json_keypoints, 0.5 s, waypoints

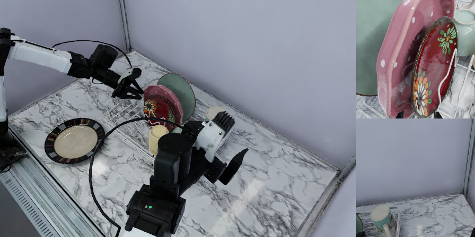R 324 -338 381, 99 1 -14, -1 -99 -16, 93. L 449 123 144, 49 -68 -54, -84 -55 -6, 28. Camera -30 -529 865, 50 46 -73, 68 -73 0
{"right": {"points": [204.9, -339.0, 397.5, 324.6, -282.3, 390.4, 323.0, -393.8, 372.3]}, "left": {"points": [390.9, 204.5, 209.4, 429.4, 109.6, 142.6, 469.2, 135.6, 145.5]}}

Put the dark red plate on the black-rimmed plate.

{"right": {"points": [204.9, -339.0, 397.7, 324.6, -282.3, 390.6, 323.0, -393.8, 372.5]}, "left": {"points": [393.8, 204.0, 213.0, 434.5, 108.0, 149.1, 474.0, 134.0, 152.8]}}
